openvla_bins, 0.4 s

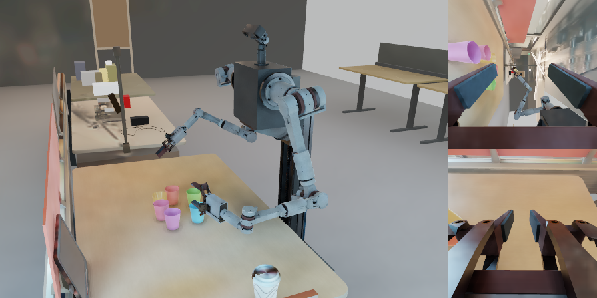R -358 26 2183, -70 72 -3, -37 -32 87, 28. L -127 177 1614, -66 -34 67, 3 -90 -42, 78. Base. Head 0 50. Camera 956, 0 -94 -34

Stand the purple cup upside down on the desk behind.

128 128 128 128 128 128 92 128 128 128 128 128 128 255 143 128 128 128 128
